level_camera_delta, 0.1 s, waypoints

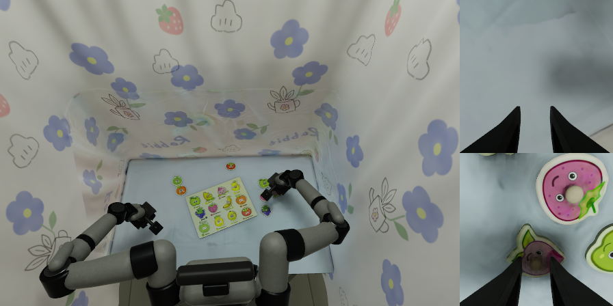R 205 1280 557, 0 100 0, -68 0 73, 26. L -391 1191 378, 1 100 1, -64 1 -77, 27. Camera 1299, -2 85 52, 100 2 0

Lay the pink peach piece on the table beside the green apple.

R503452499499499500501 L500500499500498500501
